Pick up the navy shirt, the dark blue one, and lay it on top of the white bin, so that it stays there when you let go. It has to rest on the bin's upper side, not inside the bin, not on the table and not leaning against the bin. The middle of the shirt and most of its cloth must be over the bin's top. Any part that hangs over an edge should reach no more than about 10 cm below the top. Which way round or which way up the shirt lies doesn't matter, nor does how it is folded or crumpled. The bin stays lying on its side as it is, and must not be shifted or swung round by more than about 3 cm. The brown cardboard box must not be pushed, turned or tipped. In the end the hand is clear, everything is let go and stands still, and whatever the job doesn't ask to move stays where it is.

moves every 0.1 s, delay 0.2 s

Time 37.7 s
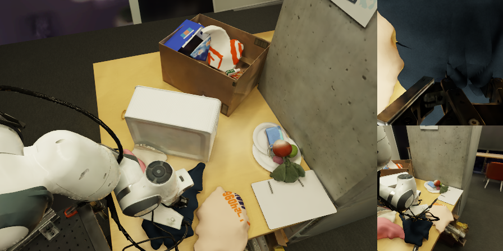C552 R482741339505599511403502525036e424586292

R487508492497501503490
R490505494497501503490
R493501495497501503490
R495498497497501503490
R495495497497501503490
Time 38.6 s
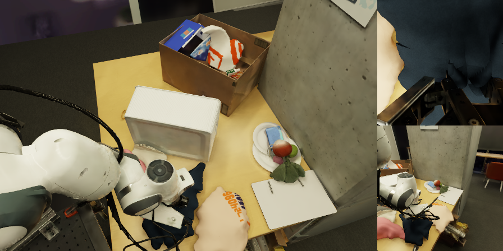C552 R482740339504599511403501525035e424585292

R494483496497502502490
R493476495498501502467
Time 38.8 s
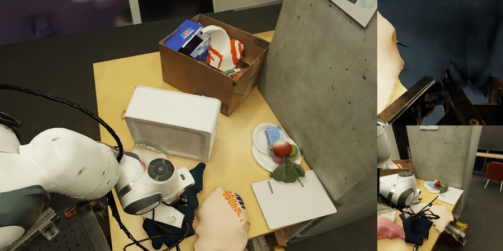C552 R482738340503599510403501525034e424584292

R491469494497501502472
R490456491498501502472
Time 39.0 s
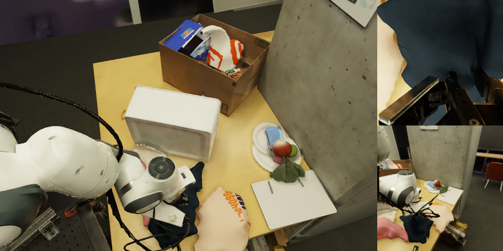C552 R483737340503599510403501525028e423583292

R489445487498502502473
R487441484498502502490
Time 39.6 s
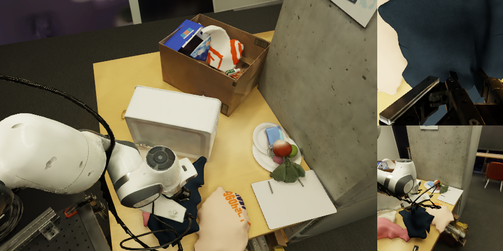C552 R484721338504599510403502525023e417572288

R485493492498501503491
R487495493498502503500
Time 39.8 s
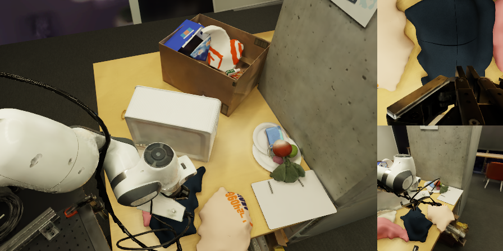C552 R483717337504599510403502525006e415569287

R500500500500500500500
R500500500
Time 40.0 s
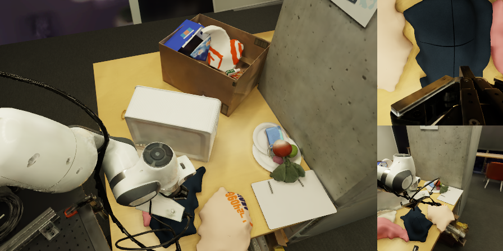C552 R482717337504599509403501525000e415568286

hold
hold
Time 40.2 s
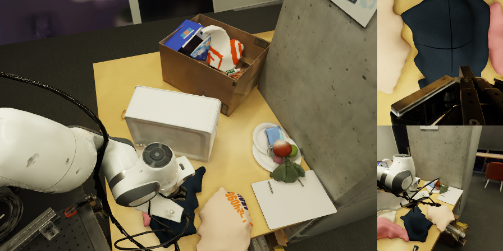C552 R482717337503600509403501525000e415568286

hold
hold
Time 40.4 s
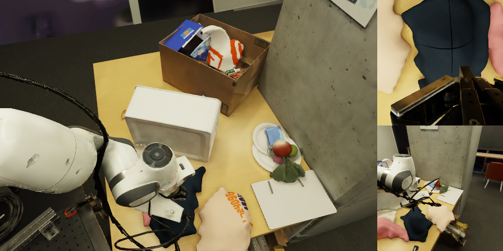C552 R482717337503600509403501525000e415568286

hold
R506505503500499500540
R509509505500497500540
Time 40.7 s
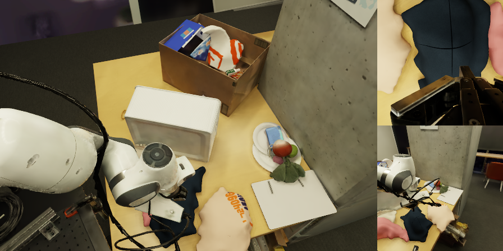C552 R482717337503600509403501524000e415568286

R512512507499497501540
R512512507500497501540
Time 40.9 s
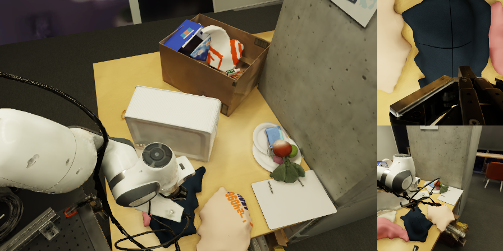C552 R482717337504600509403501524007e415568286

R512514507499497501540
R511514506499496502540
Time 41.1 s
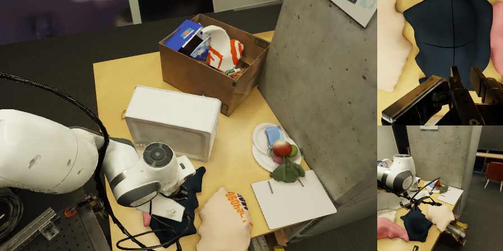C552 R483718337504599509403502523026e416569286

R511514506499496502540
R512513506499496502539
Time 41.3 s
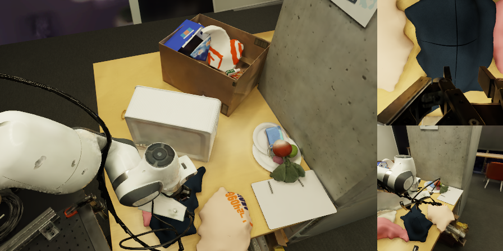C552 R484719338504599509403502523045e417570287

R512513506499496502529
R511512506499496502520
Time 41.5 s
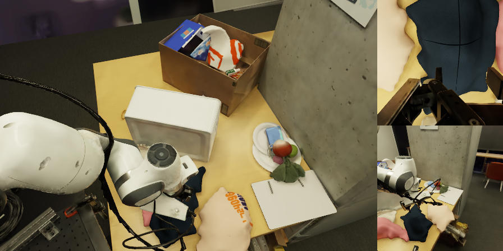C552 R485720338504600509402502522064e418572287

R508510505499496502511
R506508504499497502500
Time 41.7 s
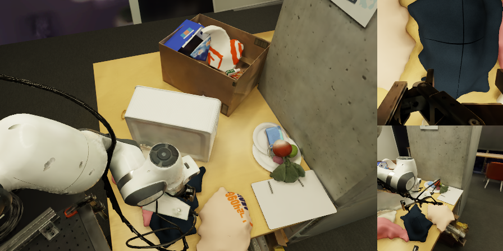C552 R486721339504600509402502521082e418573287

R504507503499497502500
R503506503499498502500
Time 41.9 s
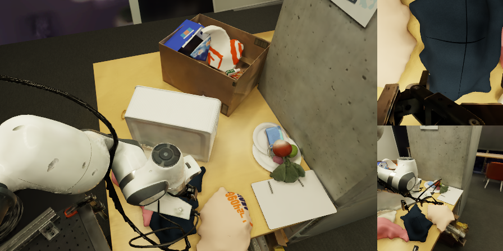C552 R487721339504600509402502520089e419574288

R503506502499498502500
R503505502
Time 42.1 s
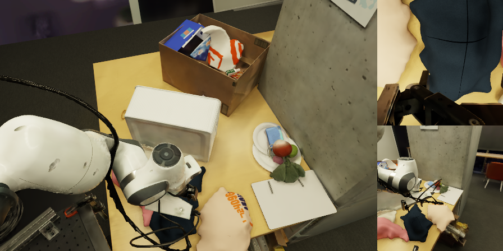C552 R487722340504600509402502520089e419574288

R503505502
R503504502
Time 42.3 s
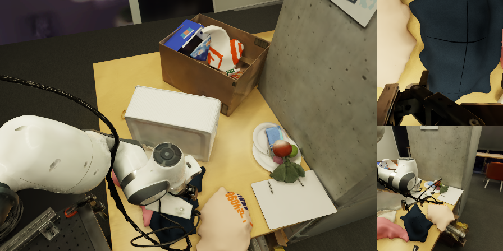C552 R487722340503600509402501519089e419574288

R502503501
hold
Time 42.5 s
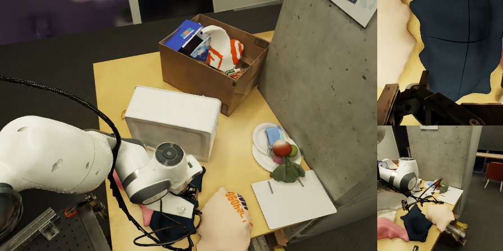C552 R487723340502600508402501518089e420575288

hold
hold
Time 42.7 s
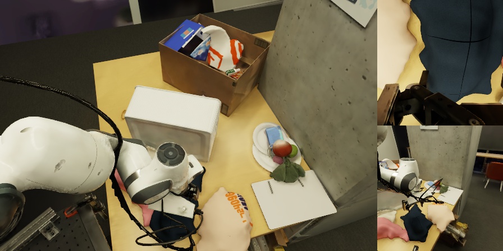C552 R488723340502600508402500518089e420576288

R499498499
R499498499
